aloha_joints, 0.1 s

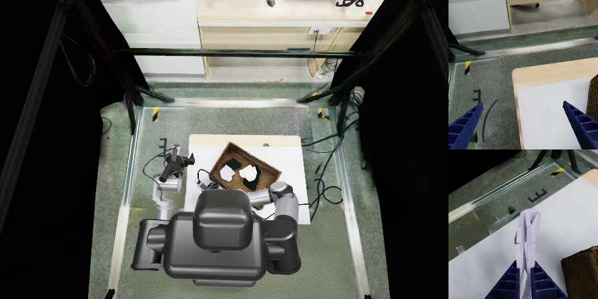R joints -49 -24 95 -100 7 45 -21, 254 117 129, 40 61 -68, 82 -57 -3, 14. L joints 3 8 1 -118 13 54 96, 439 227 235, 79 -10 -60, -13 -99 -1, 103. Camera 69 -34 1432, 31 2 -95, 2 -100 -1
[0.048, 0.143, 0.016, -2.056, 0.219, 0.946, 1.673, 1.00, -0.860, -0.427, 1.652, -1.737, 0.115, 0.788, -0.373, 0.13]

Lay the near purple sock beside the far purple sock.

[0.048, 0.143, 0.016, -2.056, 0.219, 0.946, 1.673, 1.00, -0.850, -0.400, 1.659, -1.662, 0.144, 0.724, -0.371, 0.00]
